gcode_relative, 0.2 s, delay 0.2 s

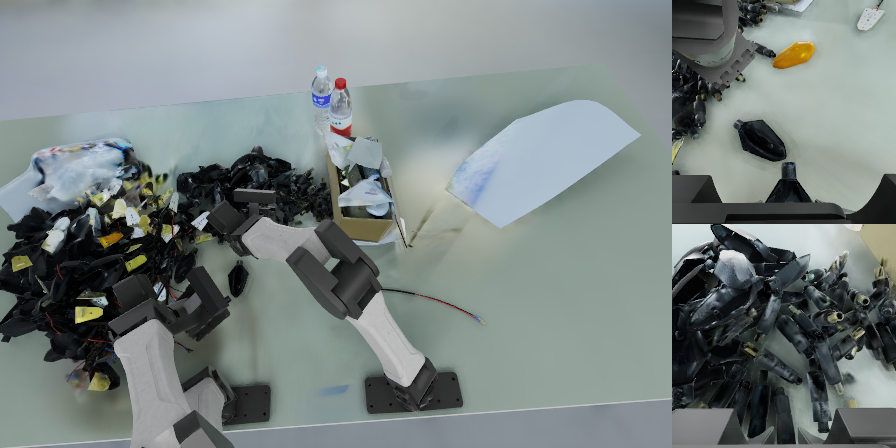R 401 114 18, 74 -15 -66, -17 -98 2, 21. L 190 225 68, 55 -45 -71, -79 -54 -27, 46. Camera -97 -44 844, 53 -2 -85, -6 -100 -2

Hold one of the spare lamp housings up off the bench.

T1 G91 G1 X0.3 Y0.4 Z0.6 A0.0 B0.0 C0.0 S22.0
T2 G91 G1 X0.0 Y0.0 Z0.0 A0.0 B0.0 C0.0 S32.1
